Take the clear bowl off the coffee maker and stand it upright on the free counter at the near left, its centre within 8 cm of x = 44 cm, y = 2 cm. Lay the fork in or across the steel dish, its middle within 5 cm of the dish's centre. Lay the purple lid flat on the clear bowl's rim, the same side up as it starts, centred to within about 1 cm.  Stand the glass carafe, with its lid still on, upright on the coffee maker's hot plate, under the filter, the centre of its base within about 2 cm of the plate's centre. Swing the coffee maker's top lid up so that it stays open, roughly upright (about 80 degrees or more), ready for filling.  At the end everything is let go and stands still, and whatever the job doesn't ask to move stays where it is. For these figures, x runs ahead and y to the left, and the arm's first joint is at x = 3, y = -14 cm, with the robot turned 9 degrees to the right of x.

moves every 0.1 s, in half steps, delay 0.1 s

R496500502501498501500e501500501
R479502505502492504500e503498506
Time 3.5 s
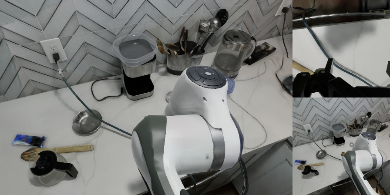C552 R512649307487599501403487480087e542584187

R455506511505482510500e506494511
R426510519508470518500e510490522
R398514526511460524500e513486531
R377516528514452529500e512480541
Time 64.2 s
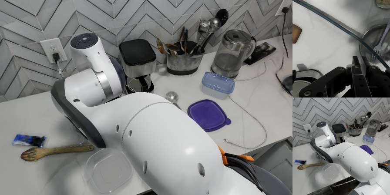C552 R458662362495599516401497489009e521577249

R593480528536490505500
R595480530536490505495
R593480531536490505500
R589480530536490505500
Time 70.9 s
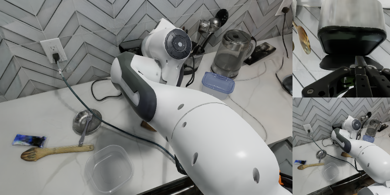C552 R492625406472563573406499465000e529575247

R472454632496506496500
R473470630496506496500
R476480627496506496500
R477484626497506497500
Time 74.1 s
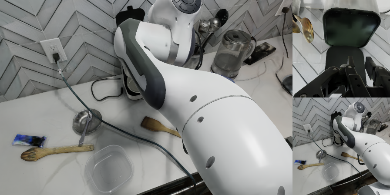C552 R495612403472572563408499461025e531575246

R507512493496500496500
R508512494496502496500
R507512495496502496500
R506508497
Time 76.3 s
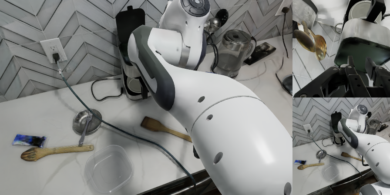C552 R509625400480581555416515448025e532575246

R604596492490458458500e502506521
R608600485490454458500e502506521
R612602481487452458500e505506521
R615604472485450460500e505506521
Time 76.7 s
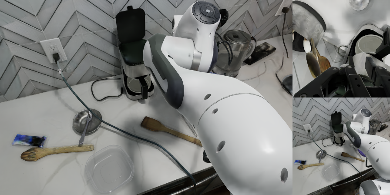C552 R524638398488587547433528431025e533575248

R616604468483446463500e507506522
R616604462481444464500e510506522
R614602455479442467500e511506524
R612600451479442470500e512506522
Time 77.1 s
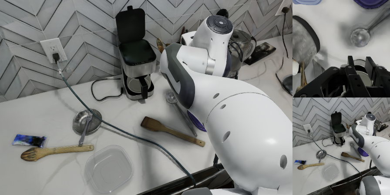C552 R542653391495593536458530414025e534576250

R607596446478442474500e514506521
R601594443479442478500e517506520
R593590439478442483500e518506519
R586586438478444485500e519506518
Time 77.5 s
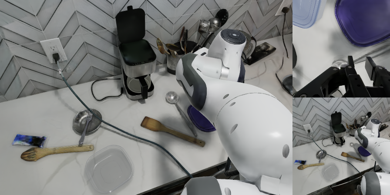C552 R559667382499597523488522403025e536577252

R579580437478446488500e518506516
R572572439480448492500e518506516
R564566442481452497500e516506515
R557560446484456499500e515506513
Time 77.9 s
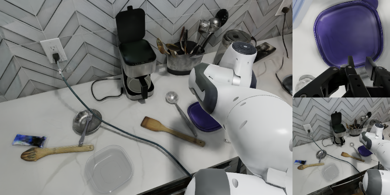C552 R571678371501599511514510401025e539577253

R549554452486460501500e515506513
R541548458489464501500e513506512
R531540466490470502500e512504511
R522532476493476502500e510504509
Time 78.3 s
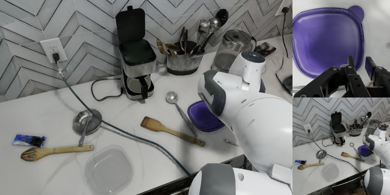C552 R579685362501600503531502405025e540578254

R512524487496482502500e509504508
R507516495499488501500e506504508
R501512501500492503500
R502510504
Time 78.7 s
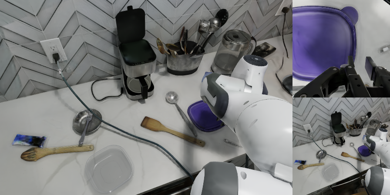C552 R581687359501600500538499408025e541578255

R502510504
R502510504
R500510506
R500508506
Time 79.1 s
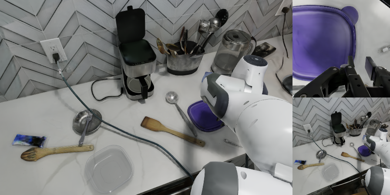C552 R582687359501600499539499408025e541578255

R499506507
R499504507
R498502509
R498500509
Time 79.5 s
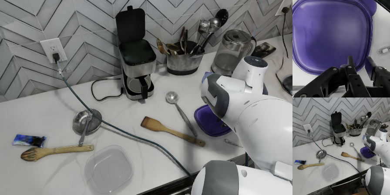C552 R582689359500600499540499409025e542578255

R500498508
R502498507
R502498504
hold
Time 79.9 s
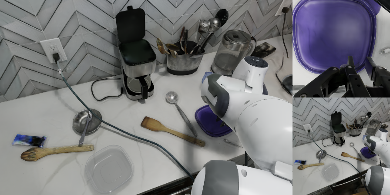C552 R581689359500600500540500408025e542578255

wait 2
R517500491
R532502477
R547512467500502500500
R555522458
R539522463
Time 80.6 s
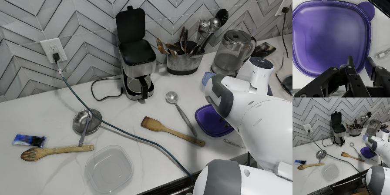C552 R586689358500600500540500408025e542578255

R520536472
R502542483
R494544489
R494542489
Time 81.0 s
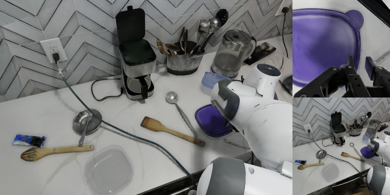C552 R591693355500600500539500408025e544578256

R494536492
R494526492
R494522492
R494520492
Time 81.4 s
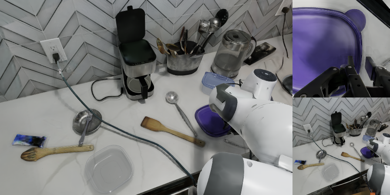C552 R591698355500600500539500408025e544579258

R492522490
R492522490
R492522490
R491516492
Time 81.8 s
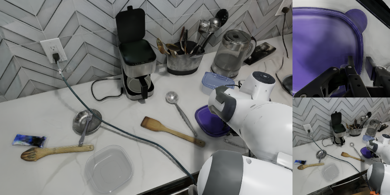C552 R591701354500600500539500408025e545580259

R493510493
R491508492
R492508490
R492508490500500500475
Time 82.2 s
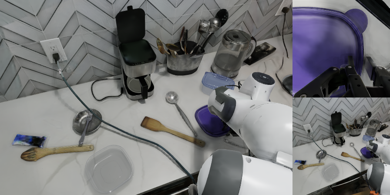C552 R591701355500600500539500408025e545580259

R492508490500500500475
R491508489499500499478
R492510488497500500488
R491510489497500500494
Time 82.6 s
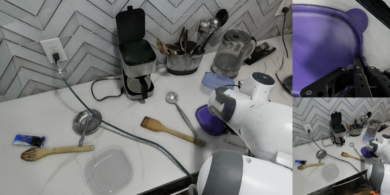C552 R591701355500600501539501408005e545580259

R491510489497500500494
R491510489497500500494
R491510489
R491510489
R491510489
R491510489
R491510489
R491510489
R491510489
R491510489
R492510488
R491510489
R491510489
R491510489
R491490489
R491470489
R491438489
R492408488
R485384487
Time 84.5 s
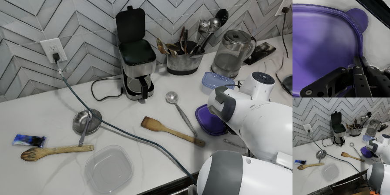C552 R590699355499600501539501408005e544579258

R478372483
R453392474499514499494
R432414468497526497494
R420438463496532496494
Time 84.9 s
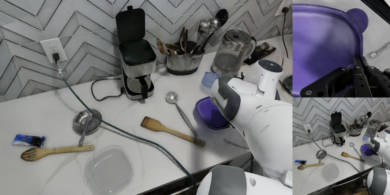C552 R586685354498600502537502407005e542577251

R412456455496534496494
R410464450496536496494
R413468447496534496494
R414466446497534494494
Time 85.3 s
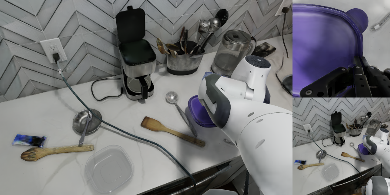C552 R573681352497600501522502403005e538574244

R414466446497534494494
R415466447497534494494
R415466447497536494494
R415466447497536494494
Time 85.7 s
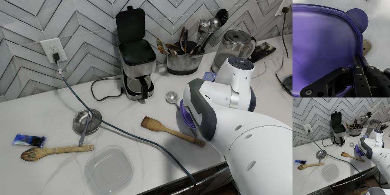C552 R559679347497600501507501400005e534573236

R417466449497536494494
R416466450498536496494
R414466452498536496494
R413468453500536497494
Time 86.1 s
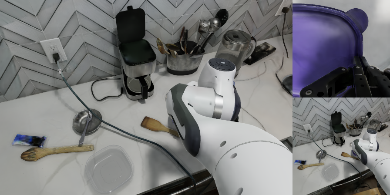C552 R545676343499600500490500400005e531573229

R411468452499536499494
R411468452499536499494
R413468453499536499494
R414468454500536497494
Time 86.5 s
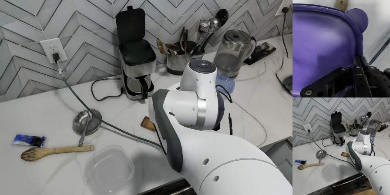C552 R531674339499600500475500403005e529573223

R414468454500536497494
R414468454500536497494
R414470454500536497494
R414470454500536497494
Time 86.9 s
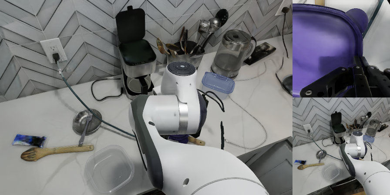C552 R517672334499600501460500408005e526574218

R417470454497536497494
R417470457497536497494
R417470457498536496494
R417468460500536497494
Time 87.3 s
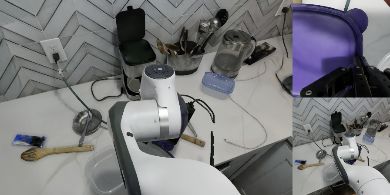C552 R503670330499600500446500416005e524574214

R413466462500536497494
R419464464500536497494
R426464468497532497494
R441466473497528497494
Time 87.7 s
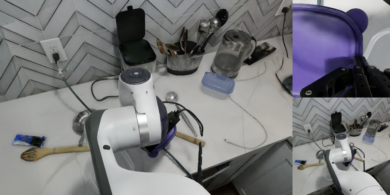C552 R490669325499600501433500426005e522575211

R452470478497524497495
R461472481497520497495
R468474482497518497495
R472476483497516497495
